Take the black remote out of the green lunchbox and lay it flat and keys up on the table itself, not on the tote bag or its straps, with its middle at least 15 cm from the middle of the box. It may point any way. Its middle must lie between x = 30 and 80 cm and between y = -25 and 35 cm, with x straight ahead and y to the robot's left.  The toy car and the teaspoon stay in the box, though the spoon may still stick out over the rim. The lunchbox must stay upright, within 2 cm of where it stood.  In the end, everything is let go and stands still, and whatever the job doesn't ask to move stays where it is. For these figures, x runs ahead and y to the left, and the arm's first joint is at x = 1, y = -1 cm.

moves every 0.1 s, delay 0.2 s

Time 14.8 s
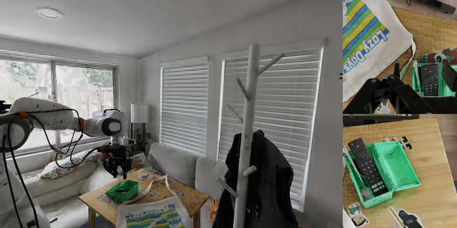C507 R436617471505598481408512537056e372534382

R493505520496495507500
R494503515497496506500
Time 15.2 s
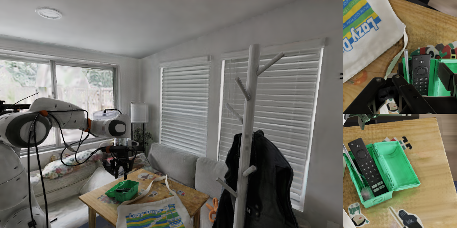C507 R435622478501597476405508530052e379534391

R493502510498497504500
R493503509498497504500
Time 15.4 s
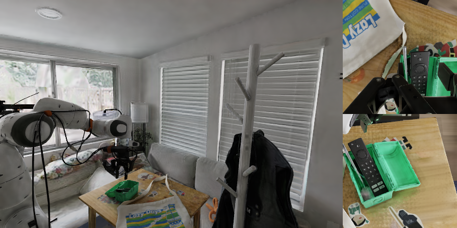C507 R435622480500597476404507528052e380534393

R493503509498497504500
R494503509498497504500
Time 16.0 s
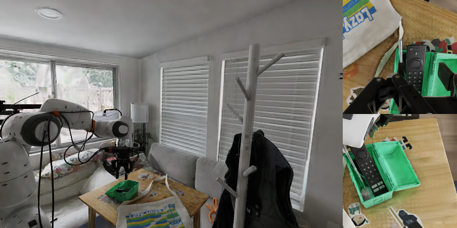C507 R434625484498596474403505525052e383534397

R494496501
R494497500
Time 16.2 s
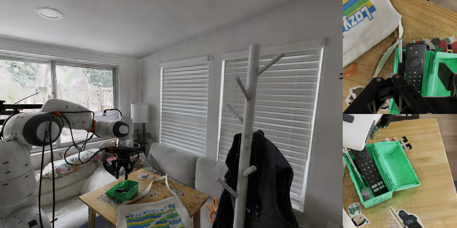C507 R434625484498596474403505525052e383535397

R495497500
R497498500
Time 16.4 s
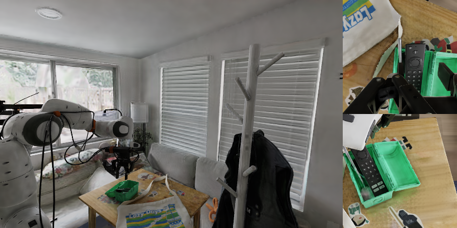C507 R434625484498596473403504525052e383535398

hold
hold
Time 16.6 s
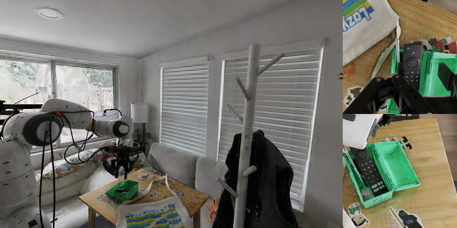C507 R433624484497596473403504525052e383535398

hold
hold
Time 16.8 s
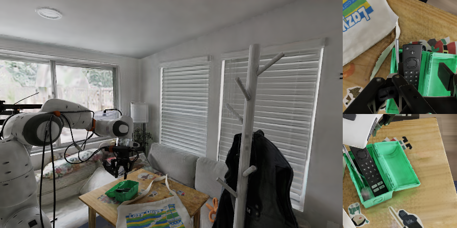C507 R433624484497596473403503524052e383535398

R502509497
R503518495500499500500
R504526492
R505531491
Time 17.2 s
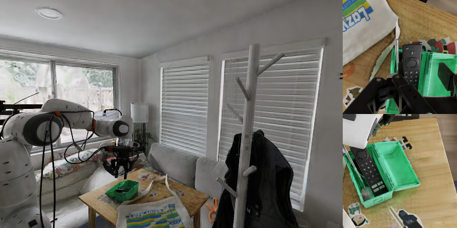C507 R433625484496596473403503524052e383535398

R505531491
R506529491
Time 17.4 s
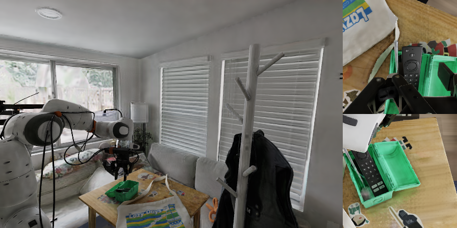C507 R433628483496596472403502524052e384535398

R506525491
R506522492
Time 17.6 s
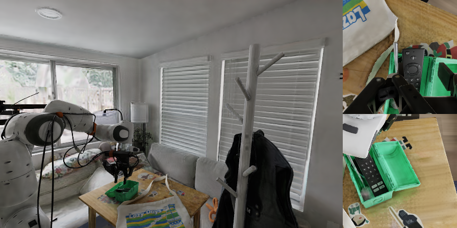C507 R432632482495596472403502523052e384535399

R506518493
R506516493
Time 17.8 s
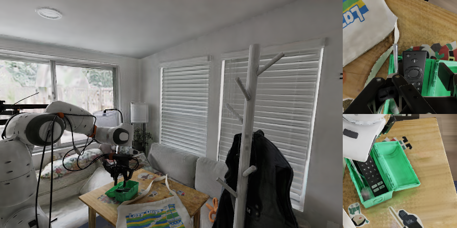C507 R432635482495596472403502524052e384535399

R506512494
R507510495
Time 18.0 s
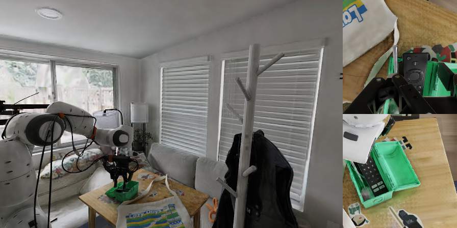C507 R432637481495596472403502524052e384535399

R507507496
R507506497
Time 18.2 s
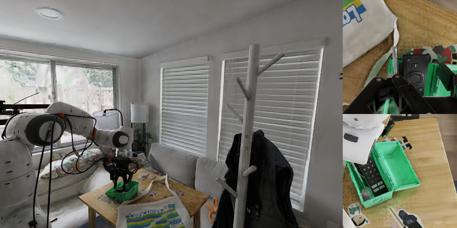C507 R432639481495596472403502524052e384535399

R507505497
R507504497
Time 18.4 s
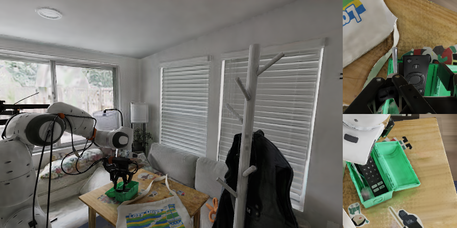C507 R432639480495596472403502524052e384535399

R507504497
R507504497
R506503496501499498460
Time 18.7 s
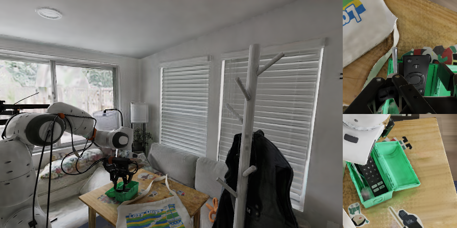C507 R432639480495596472403502524052e384535399

R505502496500499498460
R503499497500499498460
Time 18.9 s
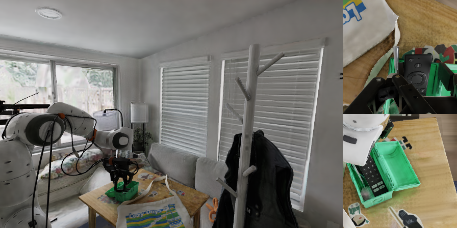C507 R433640481495596473403502524051e384535399

R502500497500499499462
R501500497500500499463
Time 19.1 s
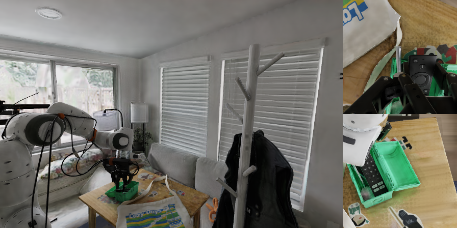C507 R433640480496596473403502523038e384535398

R500500498500500499463
R500500498500500500463
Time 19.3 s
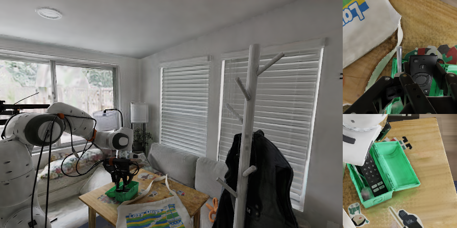C507 R434640480496596473403503523037e384535398

hold
hold
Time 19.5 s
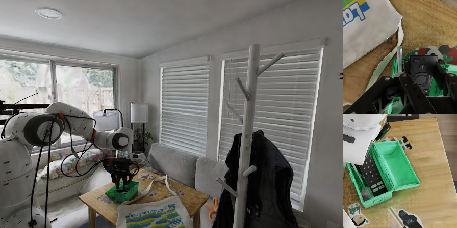C507 R434640480497596473403503523037e384535398

hold
hold
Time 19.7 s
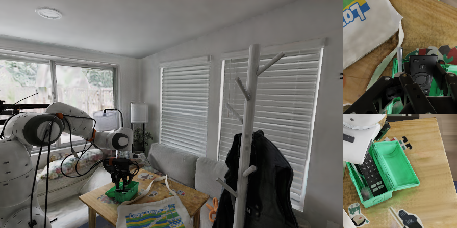C507 R434640480497596473403503523037e384535398

R499494497
R498487494
R497479491503500500490
R495472488505500499490
R494470489512500498490
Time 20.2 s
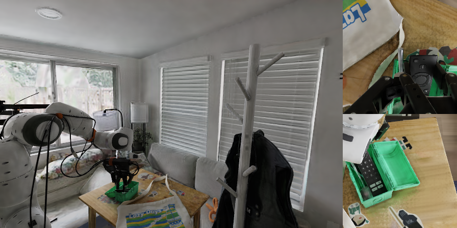C507 R434640479497596474403503523037e383534397

R492472490518501498490
R491475493524501497490
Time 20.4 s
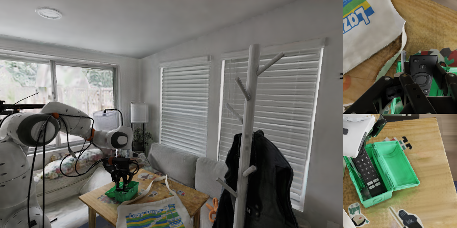C507 R435637478498597476403504523037e381534394

R491478493527501497490
R491480494527500496490
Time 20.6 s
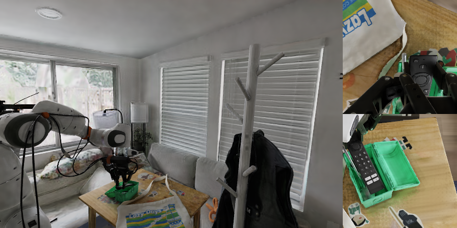C507 R435633476500599483403504523037e377534388

R491480496525500497490
R491485499518500498490
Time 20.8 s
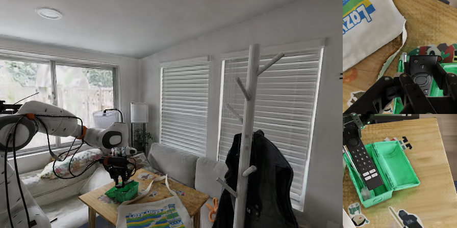C507 R435631475502600496403503524037e372534380

R491489502511500499490
R491492506507500501490
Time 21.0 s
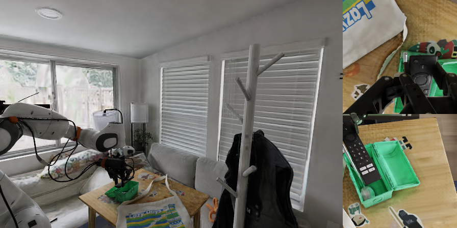C507 R435629474504600507403502525037e367536373

R492494509505499502490
R493495510504499502490
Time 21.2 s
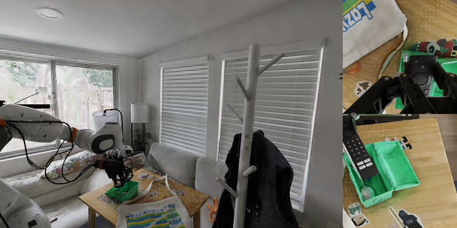C507 R434628472506599511403503525037e364537369

R494494510503499502490
R495494509
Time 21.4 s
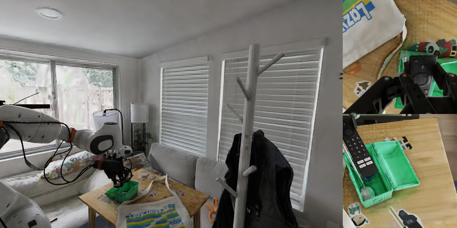C507 R434628472506599513403502525037e363538368

R497495506
R499495504
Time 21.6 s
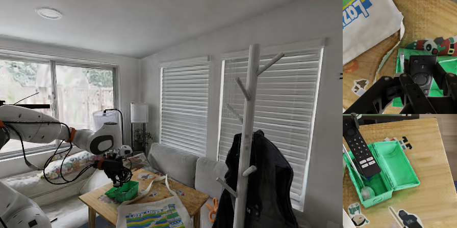C507 R433628473505599514403501525037e364538368

R501496502
R501498501
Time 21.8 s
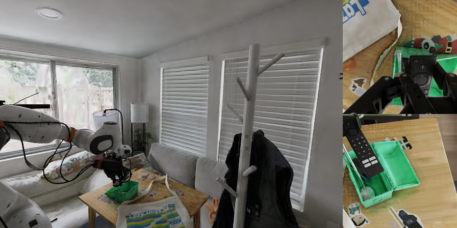C507 R432627474504599515403500524037e364538367

hold
hold
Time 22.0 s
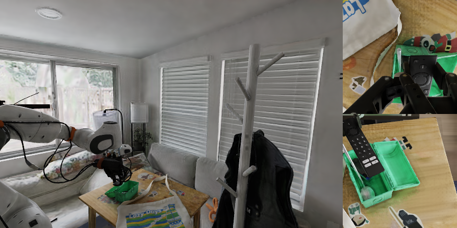C507 R433626475504599515403500524037e364538367

hold
hold
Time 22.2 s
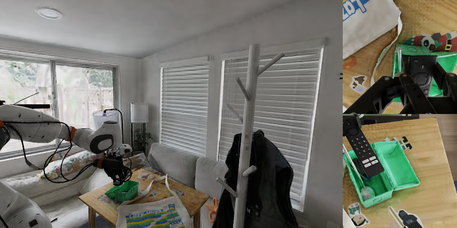C507 R433626475504599516403500524037e364538367

R503500511
R507499522
R511498536
R514500546
R516501550
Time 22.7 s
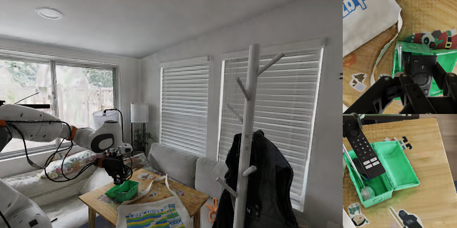C507 R433625477504599516403500524037e365537369

R517504553
R518506555
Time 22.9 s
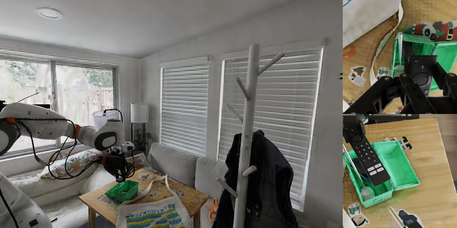C507 R435624482504599516403500523037e368536374

R518506556
R519509556
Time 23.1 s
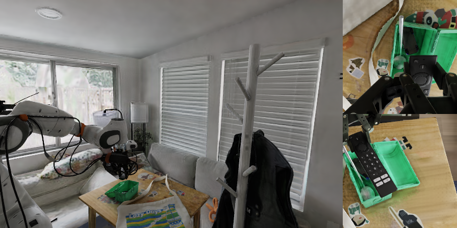C507 R437624489503599515403500522037e372534380

R519511555
R519512551
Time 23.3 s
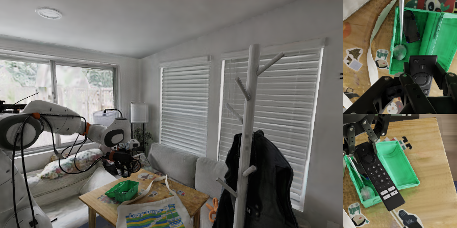C507 R439625496502599516403499522037e377534386

R519517550499502498490
R519521549499502498490
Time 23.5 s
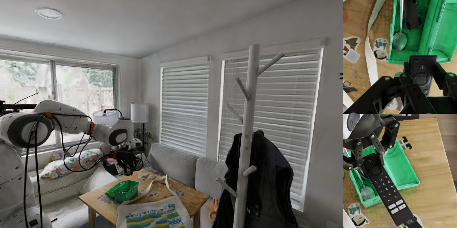C507 R441626504502599516403498523037e381534392

R517521541499502498490
R515527538499502498490
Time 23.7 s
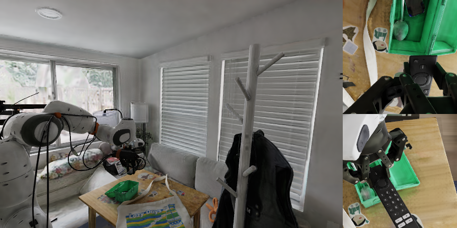C507 R443627510502599516403498523037e385535398

R515533536499502498490
R511526527500502497490
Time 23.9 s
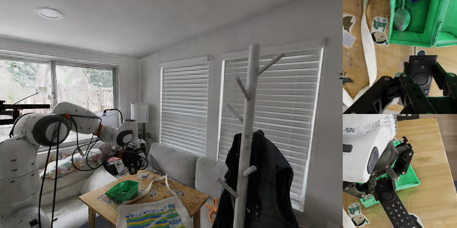C507 R444631515502599515403498523037e388536403

R509530522500502497490
R508532518500502498490
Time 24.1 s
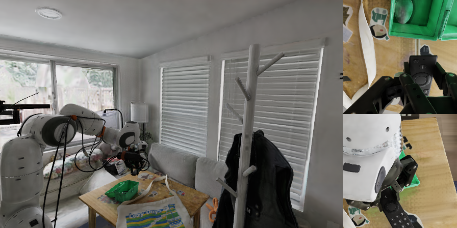C507 R446635520502599515403498523037e391537408

R506534514
R505536511
